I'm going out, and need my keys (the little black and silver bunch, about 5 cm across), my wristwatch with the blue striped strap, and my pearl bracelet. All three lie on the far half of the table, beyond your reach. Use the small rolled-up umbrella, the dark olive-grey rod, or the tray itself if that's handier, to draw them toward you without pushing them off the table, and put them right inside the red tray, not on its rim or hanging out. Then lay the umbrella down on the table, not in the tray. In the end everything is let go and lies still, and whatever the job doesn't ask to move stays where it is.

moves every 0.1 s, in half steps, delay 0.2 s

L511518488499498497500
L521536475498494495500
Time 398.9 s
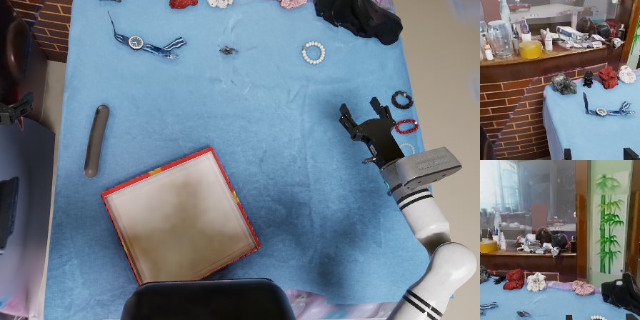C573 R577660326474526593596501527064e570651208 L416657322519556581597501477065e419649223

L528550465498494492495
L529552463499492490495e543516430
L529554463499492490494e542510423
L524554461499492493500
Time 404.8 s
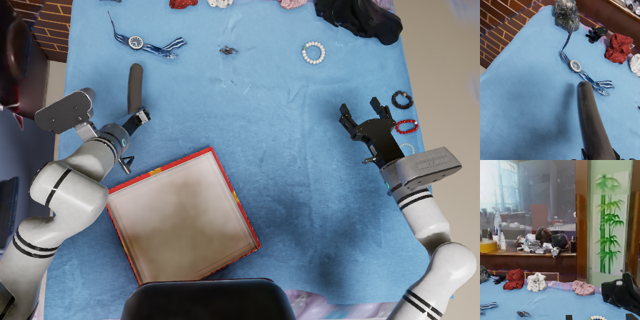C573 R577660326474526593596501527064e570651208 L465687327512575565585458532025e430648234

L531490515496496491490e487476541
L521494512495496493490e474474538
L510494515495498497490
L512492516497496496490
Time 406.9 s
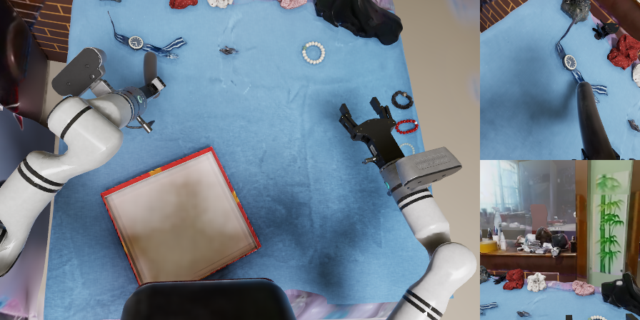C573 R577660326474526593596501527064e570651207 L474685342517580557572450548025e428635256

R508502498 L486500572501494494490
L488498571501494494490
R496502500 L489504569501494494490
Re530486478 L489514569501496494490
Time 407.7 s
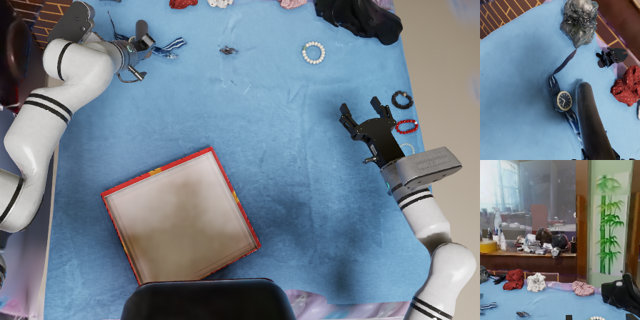C573 R578659326474526593596500527064e577648203 L468690368518579559565446553025e438620269

Re524488486 L495514479493510505490
Re527486485 L481500460487518511490
R504500497 L467494443481526515490
L456490439479526518490
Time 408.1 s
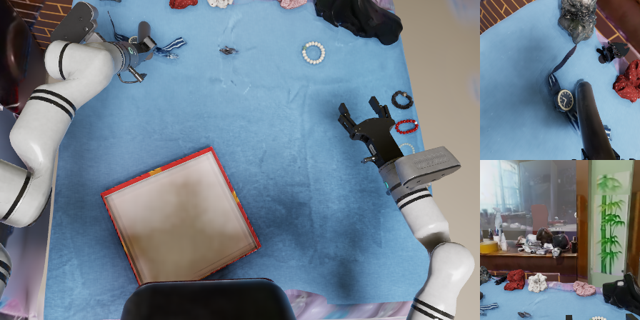C573 R577659326474526593596501527064e578648202 L468693366520581556570449550025e440617270

L457488440481526519490
L464488441481528517490
Re518490492 L465488447481528517490
Re518490492 L465486447483530518490
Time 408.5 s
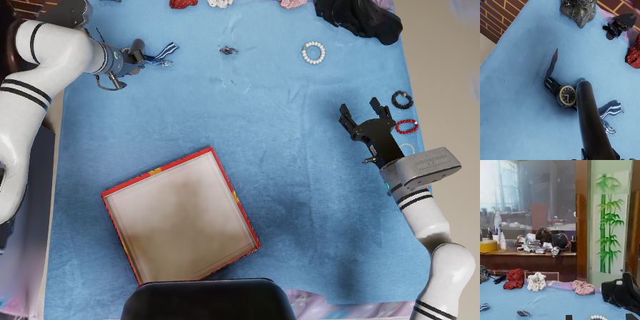C573 R577660326474526593596501527064e579647201 L462691356519589542584463540025e434616270

L468486446483530518490
L469486449485530519490
L471486450486530517490
L472486451486530517490
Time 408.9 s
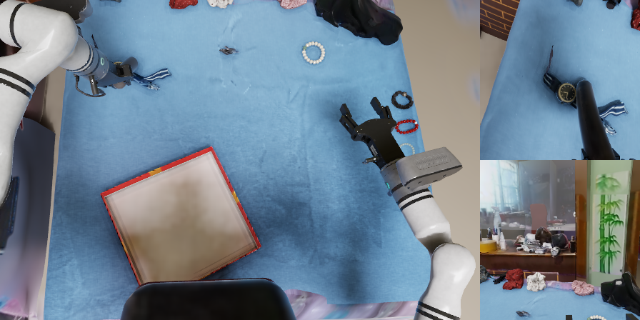C573 R578659326474526593596500527064e581646200 L455688343513596526596481521025e431612272

L474486452486530517490
L477488455487530516490
Re514492496 L477488458488528514490
Re515492494 L474474477500526504490
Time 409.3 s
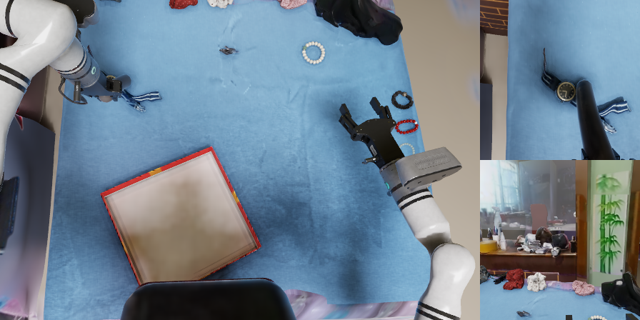C573 R577659326474526593596501527064e582646200 L450685334505599514600495499025e429609272

L472458494510526494490
R479506497500484496500 L467454498516526488490
R457510495499470490500 L470456497518526487490
R452512496499464490500 L487468491518526487490
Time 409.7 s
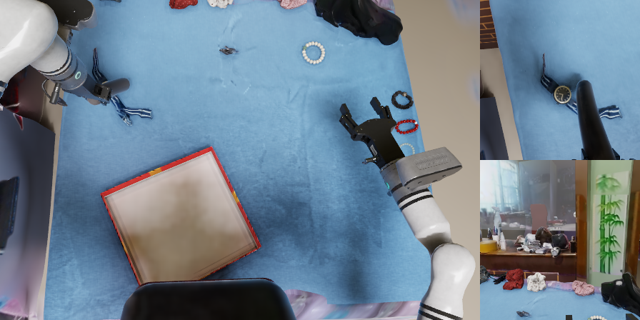C573 R578659326474526593596500527064e583645199 L447680330506599514598497479025e424609271

R452512496500464488500 L500478487517528486490
R452512496497464489500 L517490482518530485490
R450512495498464487500 L522494485518528485490
R450512495500462488500 L529500480518528485490
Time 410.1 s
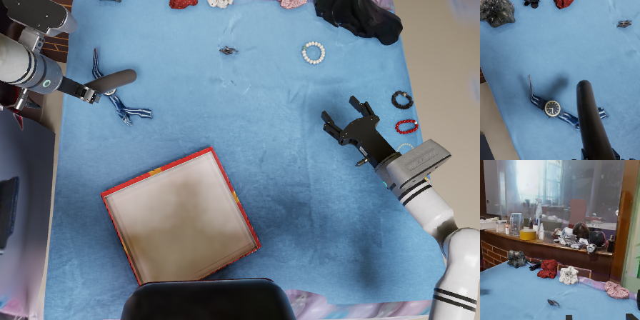C573 R567661325454529584587493550064e590643205 L445672329520595525590493457025e411613263

R451514494498462487500 L537500479519528483490
R452514496498464487500 L543504476518528485490
R452512496498464487500 L543504476518528485490
R455512496498464487495 L543502476517530482490
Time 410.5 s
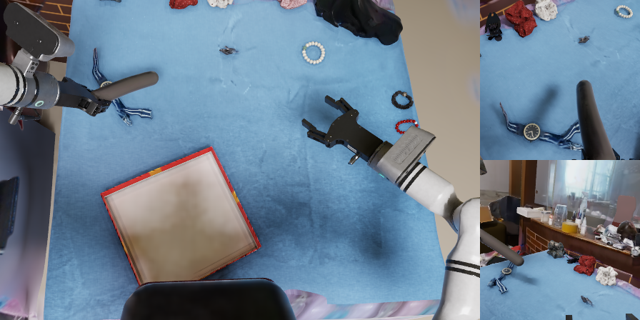C573 R555664323434535566566485574064e597639217 L452671326537587533575492435025e404621254

R455512496500464488495 L543502476517528482490
R454512497498464487500 L545500477516528484490
R454512497498464487500 L545500477518530485490
R455510498500464487500 L544498478519528483490
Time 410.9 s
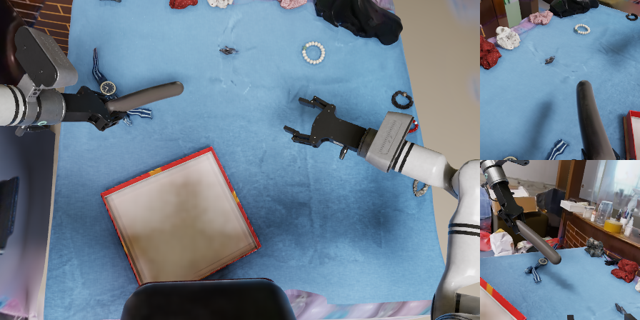C573 R544667321422541546542481589060e599634231 L461671321554577534558496418025e403628247

R454512497499464486500 L543500476515528481490
R476506503500480491500 L527500485507516488490
R480506503499484493500 L525498488506512489490
R479512500499480490500 L527496488511518488490
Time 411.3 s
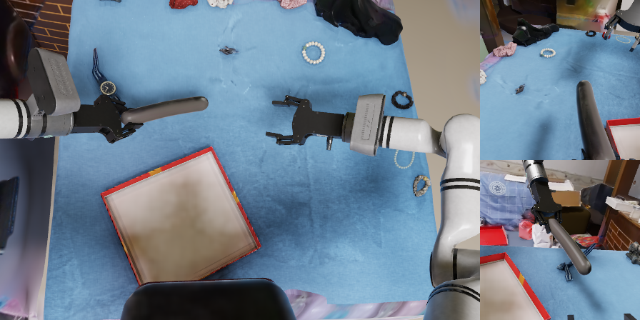C573 R534668320416548525516479596060e597628247 L469671317568567530539502408025e405632243

R474506502500480491500 L529498484508518489490
R491506504499490493500 L517498489504508493490
R494508503498492495500 L516498491504508493490
R494508503498490495500 L515498493506510494490
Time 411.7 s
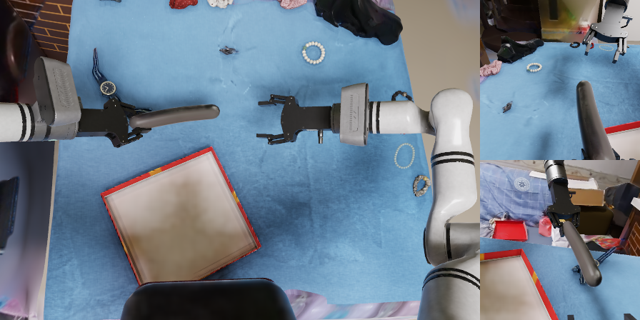C573 R529669319415552513502478598060e593624256 L473671315574561527529507405025e406634242

R491506504501492494500 L516498491504510493490
R491506504501492494500 L516496491504510493490
R494508503499492493500 L516496491504508493490
R493506505498492495500 L515496493504508493490
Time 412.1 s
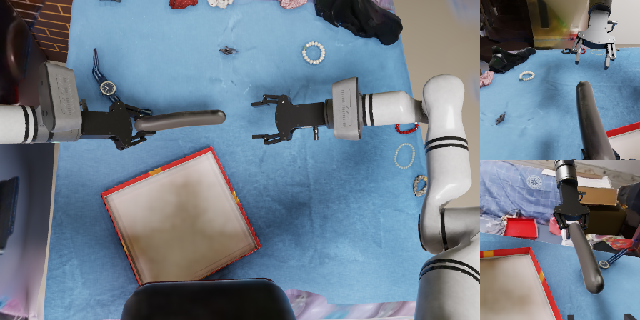C573 R526670318416554507494478597060e590622261 L476671314578558524523511403025e407635242

R495506504500494496500 L513496493503506495490
R502506505 L507496495
R506506506 L506496497
R509506505 L504496497
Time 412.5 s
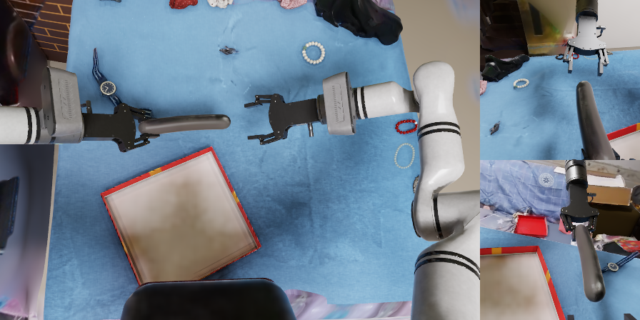C573 R523670318417556501487478597060e586619265 L477671313580555522518513403025e408635243

R509504505 L504496497
R508504507 L504496497
R508504507 L504496497
R508502507
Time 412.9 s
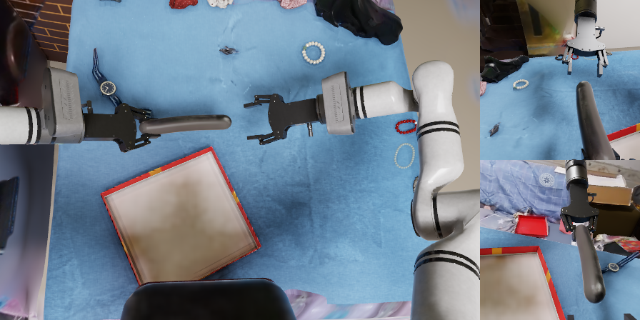C573 R523671318417556501487479597060e586619265 L478671313581555522518513403025e408635243

R505502503
hold
hold
hold
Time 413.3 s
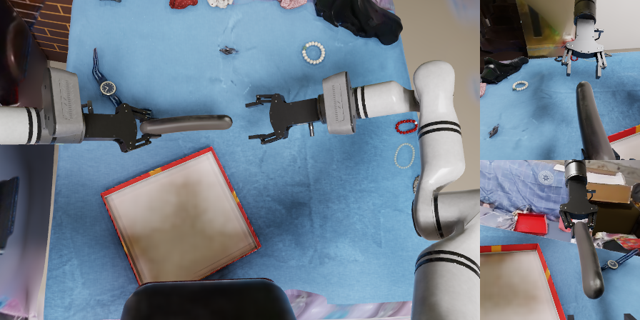C573 R524671318418557502487479597060e586618265 L478671312581554522518513402025e408635243

hold
R478504499495502509500
R454508497493502517500
R444508494493500517500
R450504495493500512500
R461502497495502509500
R467498498
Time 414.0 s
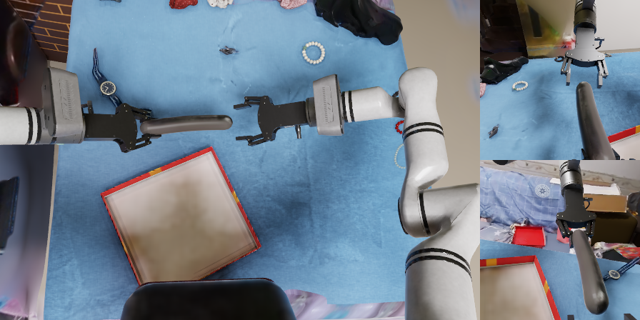C573 R517673318413549500490482598060e582621266 L478671312581554522518513402025e408635243

R474496497
R479498497
R483500498
R490502497
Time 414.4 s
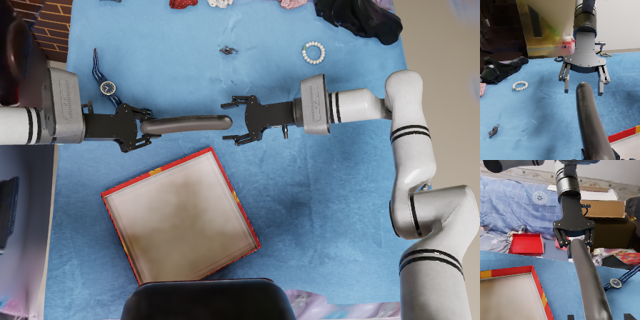C573 R511672318412547501492483598060e580623266 L478671312581554522518513402025e408635243

R490500497
R486500497
R484500496
R489500496
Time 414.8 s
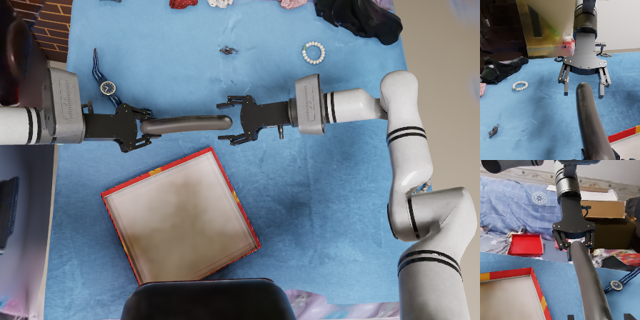C573 R508672318412547501492483598060e580624265 L478671312581554522518513402025e408635243

R495500497500498500460
R498502499500498500460
R498502499500500500460
R498500499500500500472
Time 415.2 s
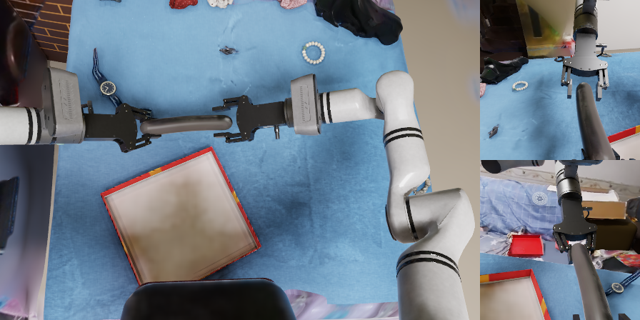C573 R507672317412547501492483598038e579625265 L478671312581554522518513402025e408635243

R499500497500500500479
R498500499500500500480
R498500499500500500480
hold
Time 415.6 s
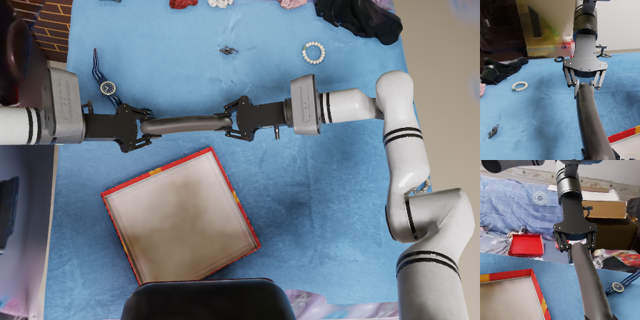C573 R507672317412547501492483598021e579625265 L478671312581554522518513402025e409635243

hold
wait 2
L499500502500500500525
L499500502500500500525
L500502500500500500520
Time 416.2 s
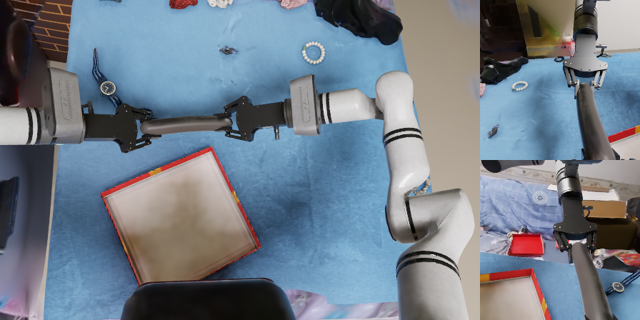C573 R507672317412547501492483598021e579625265 L478671312581554522518513402026e409635243

L499502497500502500505
hold
hold
hold
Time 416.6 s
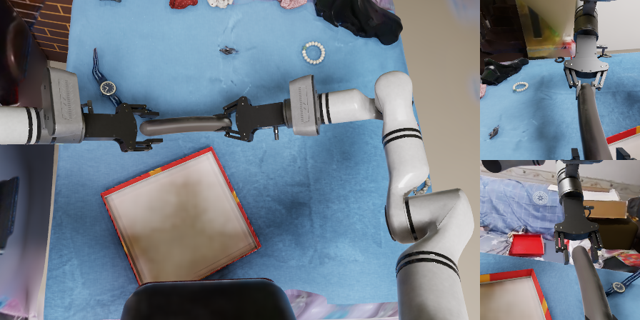C573 R507672317412547500491483598021e579625265 L478671312581554522518513402048e408635243

R525502504 L473496499
R550504509 L446492498
R555508528502512496490 L449496506495484502500
R545508543505520491490 L466504509489470503500
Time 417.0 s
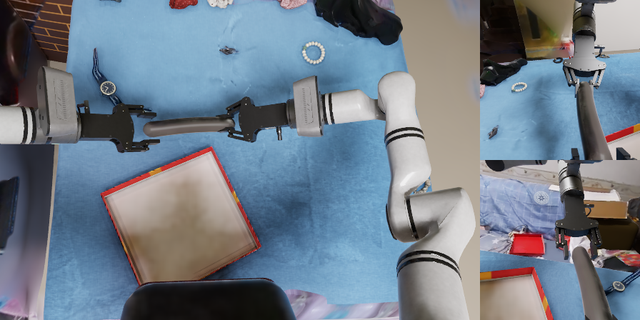C573 R510673317412547500491482598020e580624265 L475670312582554521517513402048e408635242

R540516552509526487490 L476508510491466504500
R537518557509530487490 L480512512490466506500
R536520556509530487490 L483514511490466506500
R536520556509530484490 L483514514490464506500
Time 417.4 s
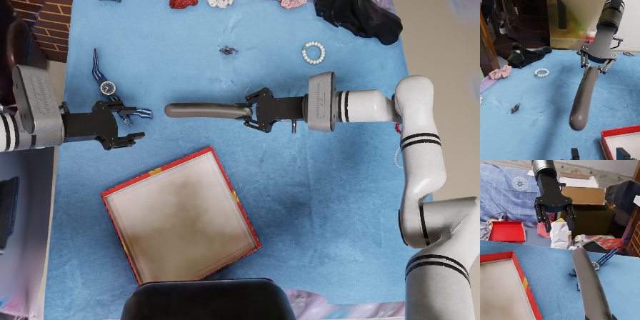C573 R519675326416552515505479598020e585625262 L468670315575557534537506407048e405636236

R535518558509528484490 L482514513488464505506
R535518558510528485490 L483512514491466504506
R535518558510530485490 L483512514491466504505
R533518557510530485490 L483512514488466505500
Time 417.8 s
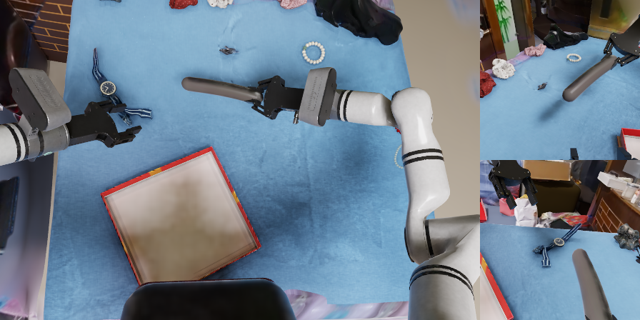C573 R525679338427559536523472593020e588628256 L464672318562563547561500421052e406639231

R533518557510528485490 L483512514490466506500
R532516558510528485490 L485510515490466506500
R532516558510528485490 L486510513490466506500
R530514557512528486490 L488508514490466506500
